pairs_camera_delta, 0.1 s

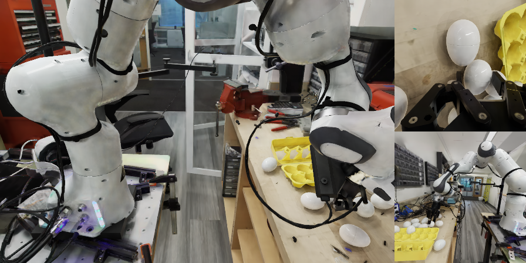R 381 182 668, 7 59 81, 17 -80 57, 54. Camera 489, 2 -89 -45

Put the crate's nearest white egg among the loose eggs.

position x=-2 y=-18 z=-25 rotation rx=+0.2 ry=+0.1 rz=+0.1 grip=-1
